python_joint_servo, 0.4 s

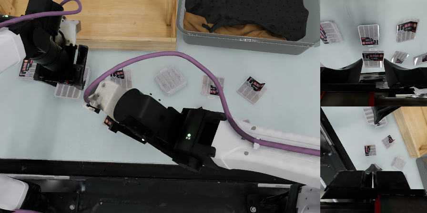R joints 68 92 62 -13 12 -4, 193 74 138, 47 59 -66, 86 -46 19, 0. L joints -11 95 67 -47 -1 -3, 308 251 85, 25 -3 -97, -13 -99 0, 66. Camera 0 -1 708, 36 1 -93, 1 -100 -1
right.servo_j([1.179, 1.607, 1.086, -0.222, 0.209, -0.068])
right.gripper.move(0.000)
left.servo_j([-0.188, 1.664, 1.161, -0.826, -0.020, -0.048])
left.gripper.move(0.066)

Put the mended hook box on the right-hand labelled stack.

left.servo_j([-0.143, 1.884, 1.386, -0.815, -0.036, -0.085])
left.gripper.move(0.053)
